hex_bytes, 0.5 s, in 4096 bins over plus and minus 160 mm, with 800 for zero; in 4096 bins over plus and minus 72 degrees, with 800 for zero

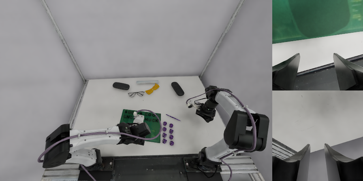R 450 725 359, 1 100 0, 49 0 87, 30. L -18 747 245, 17 88 45, 96 -5 -27, 69. Camera 825, -2 76 65, 100 3 0

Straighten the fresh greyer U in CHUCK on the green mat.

800800800800800800ACC8118057C87F285682C3B1
